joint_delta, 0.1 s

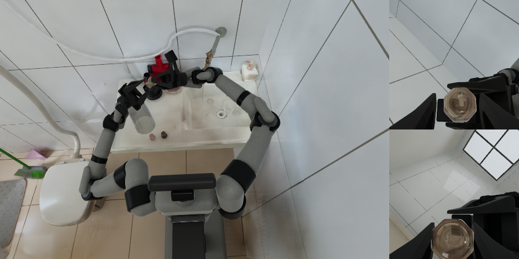R joints -80 32 -61 -84 124 42 -67, 395 111 419, -36 84 41, 45 54 -71, 34. L joints 0 55 17 -138 47 -35 -33, 376 132 415, 17 -81 56, -44 -57 -69, 39. Camera -142 -41 1028, 47 1 -88, -3 -100 -2

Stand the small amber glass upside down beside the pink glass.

R500499501500500500499466 L496501494494496506511461
